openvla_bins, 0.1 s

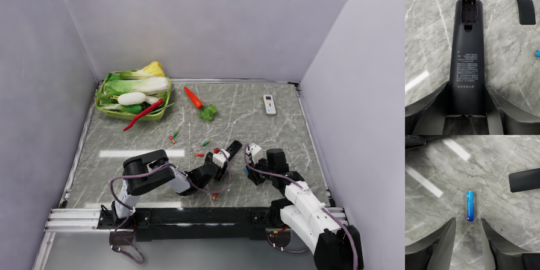R 216 167 982, -46 -5 89, 75 -55 36, 36. L 81 131 1019, 58 -44 69, 78 54 -31, 47. Camera 953, 2 -52 -85

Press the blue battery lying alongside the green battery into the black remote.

128 129 129 128 128 127 104 128 128 128 128 128 128 5
